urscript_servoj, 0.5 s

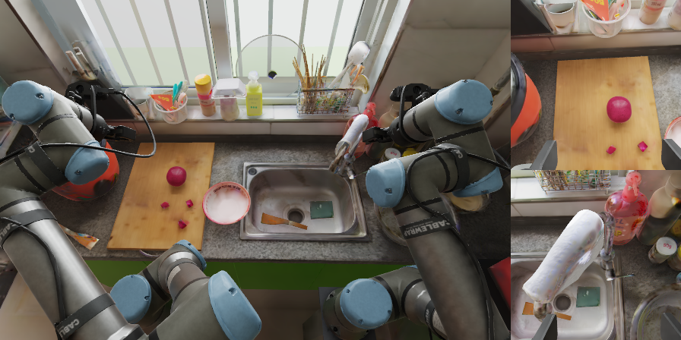R joints -73 -54 -111 -78 84 15, 374 -369 577, 47 2 -88, 0 -100 -2, 88. L joints -46 -54 -110 -85 71 41, 377 366 583, 49 -1 -87, -3 -100 -1, 88. Camera -132 -39 1187, 56 2 -83, 2 -100 -2
servoj([-1.2790, -0.9499, -1.9408, -1.3619, 1.4704, 0.2622]) # right
rq_move(0) # right
servoj([-0.8077, -0.9368, -1.9176, -1.4800, 1.2462, 0.7228]) # left
rq_move(0) # left

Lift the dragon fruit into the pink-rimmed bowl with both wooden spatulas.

servoj([-1.3030, -0.9230, -1.9300, -1.6393, 1.5283, 0.2567]) # right
